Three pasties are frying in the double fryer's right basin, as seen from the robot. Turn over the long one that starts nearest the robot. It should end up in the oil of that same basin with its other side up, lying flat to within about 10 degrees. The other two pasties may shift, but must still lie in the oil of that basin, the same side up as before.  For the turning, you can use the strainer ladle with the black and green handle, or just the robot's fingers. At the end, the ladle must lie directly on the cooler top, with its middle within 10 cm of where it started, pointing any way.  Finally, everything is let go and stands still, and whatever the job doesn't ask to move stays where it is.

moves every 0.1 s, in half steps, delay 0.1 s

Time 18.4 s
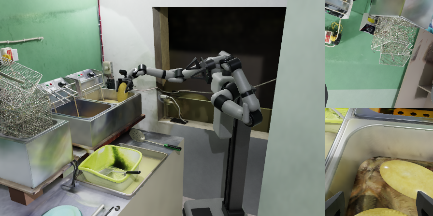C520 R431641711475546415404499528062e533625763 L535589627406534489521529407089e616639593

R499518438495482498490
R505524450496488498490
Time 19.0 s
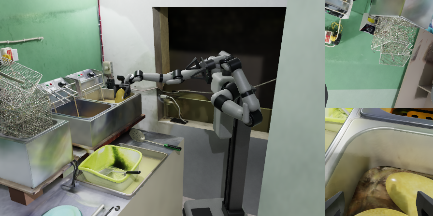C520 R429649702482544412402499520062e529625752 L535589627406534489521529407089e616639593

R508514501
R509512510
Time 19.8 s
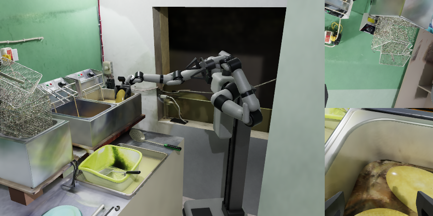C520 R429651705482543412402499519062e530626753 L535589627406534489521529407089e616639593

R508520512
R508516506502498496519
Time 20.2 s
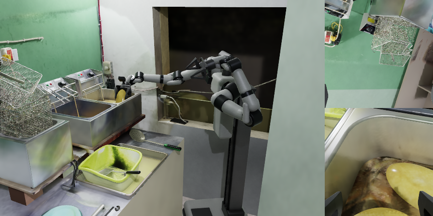C520 R430651706482544412402498519072e530627755 L535589627406534489521529407089e616639593

R507514499
R505514498
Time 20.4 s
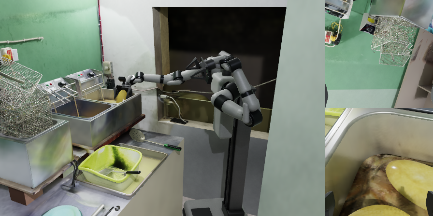C520 R430651707482544412402498519080e530627755 L535589627406534489521529407089e616639593

R504512502
R502508501
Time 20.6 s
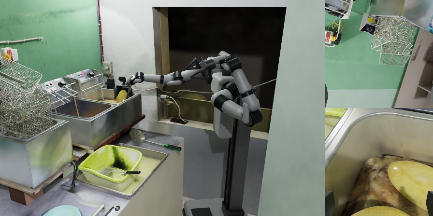C520 R430652706483544412402498518080e530627755 L535589627406534489521529407089e616639593

R502508501
R503504499
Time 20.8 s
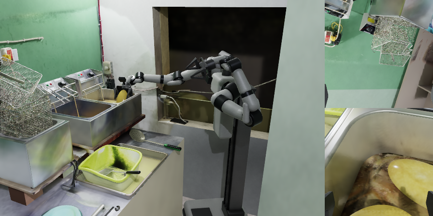C520 R430652707483544412402499519080e530627755 L535589627406534489521529407089e616639593

R502504501
R500504500
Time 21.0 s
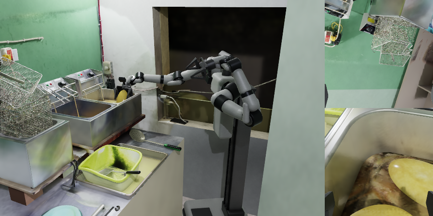C520 R430652707483544412402499519080e531627756 L535589627406534489521529407089e616639593

hold
hold
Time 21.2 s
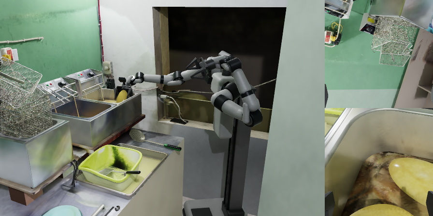C520 R430653707483544412402499519080e531628756 L535589627406534489521529407089e616639593

hold
hold
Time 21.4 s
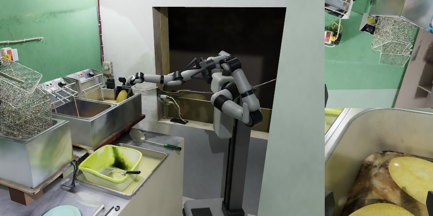C520 R430653707483544412402500519080e531628756 L535589627406534489521529407089e616639593

R497476497
R495456498
R502446510509500500500
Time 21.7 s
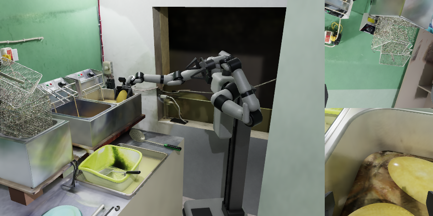C520 R430652707483545412402500519080e530627755 L535589627406534489521529407089e616639593

R507438523517504501500
R515444546526508501500
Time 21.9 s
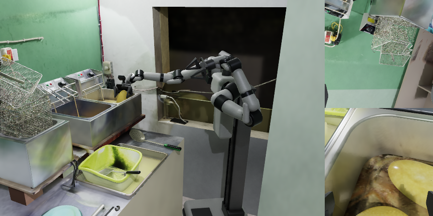C520 R431648707484548414402501519080e531624756 L535589627406534489521529407089e616639593

R516452564533512499500
R517456571536514498500
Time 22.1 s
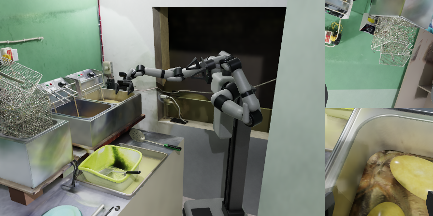C520 R433644711482556419402500521080e532621760 L535589627406534489521529407089e616639593

R517452566537514501500
R518450565537514501500
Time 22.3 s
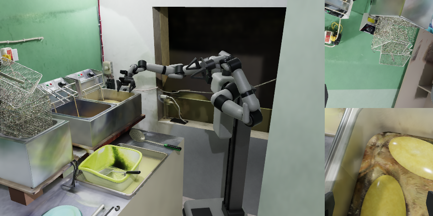C520 R435641717481566427403499525080e534616764 L535589627406534489521529407089e616639593

R518452565537514501500
R512464542522508501500
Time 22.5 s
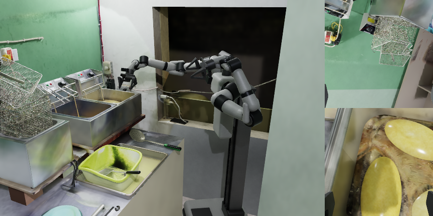C520 R437638723478575438404496529080e536611767 L535589627406534489521529407089e616639593

R506478516506502501500
R503492503
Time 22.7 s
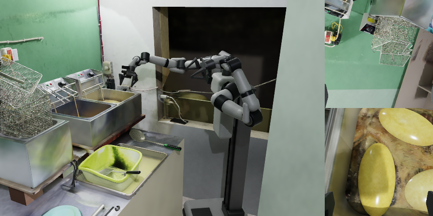C520 R437634726475578443405493531080e538608767 L535589627406534489521529407089e616639593

R503498503
hold
